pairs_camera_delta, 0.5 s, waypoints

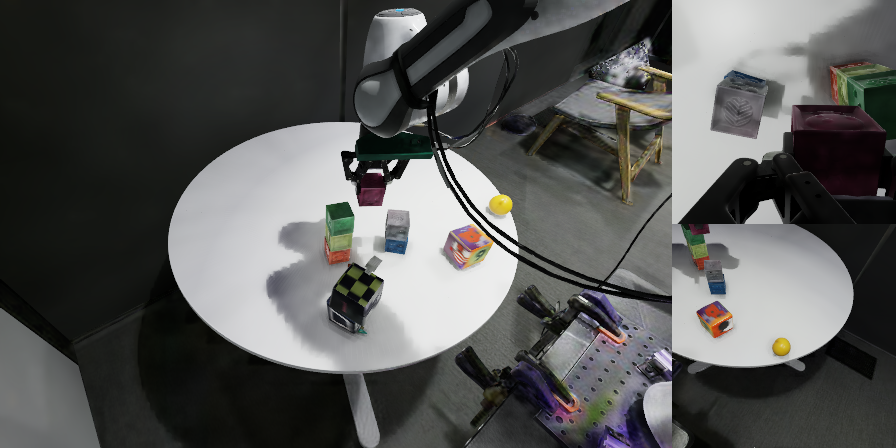R 76 -76 754, -4 70 72, -99 4 -10, 54. Camera 687, 1 -71 -71

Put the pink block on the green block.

position x=-48 y=+6 z=-16 rotation rx=-0.7 ry=-3.8 rz=-6.5 grip=-41
